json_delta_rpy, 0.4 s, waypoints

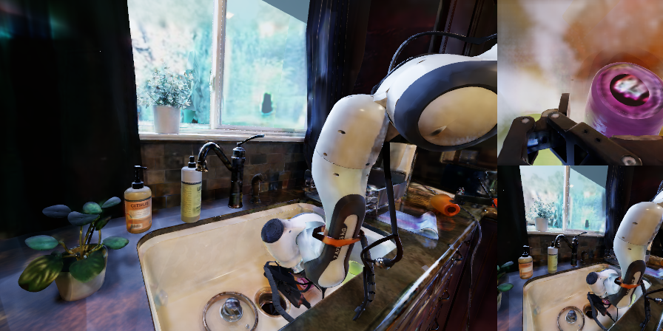R 497 51 -203, 4 -65 -76, 100 7 -1, 88. Camera 122 604 324, 81 -54 -20, -54 -84 7

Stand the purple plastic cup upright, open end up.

{"arm": {"position": {"x": 2.1, "y": -5.7, "z": 5.4}, "rotation": {"roll": 24.1, "pitch": 1.5, "yaw": 0.2}, "grip": 0.99}}
